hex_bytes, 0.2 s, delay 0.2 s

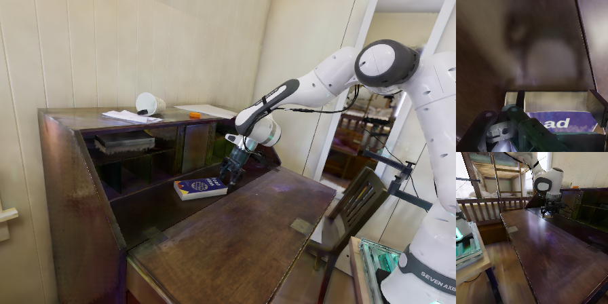R 55 434 842, -32 93 -17, 50 2 -87, 70. Camera 448, 5 33 94, 99 -16 0

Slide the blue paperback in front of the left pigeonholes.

6D97D08647E27FF78B352
